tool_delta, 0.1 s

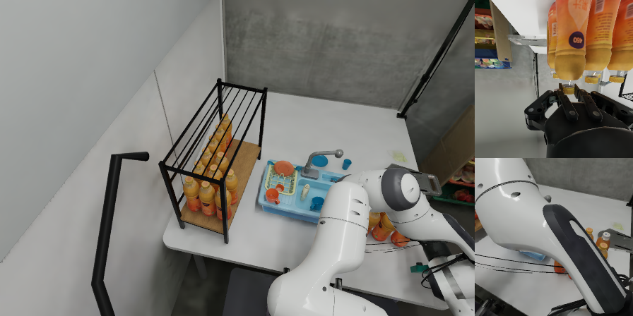R 700 934 496, 6 12 99, -100 0 7, 31. Camera 1152, 0 76 65, 100 0 0

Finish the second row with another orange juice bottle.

R510492509503502501469
